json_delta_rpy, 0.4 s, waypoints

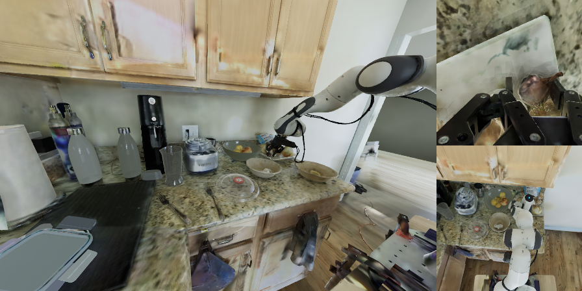R 753 -91 36, 29 8 -95, 41 89 20, 47. Camera 83 654 392, 87 -38 -31, -38 -92 4

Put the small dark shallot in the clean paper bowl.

{"arm": {"position": {"x": 10.0, "y": -0.1, "z": -6.3}, "rotation": {"roll": 0.1, "pitch": -0.4, "yaw": -0.4}}}
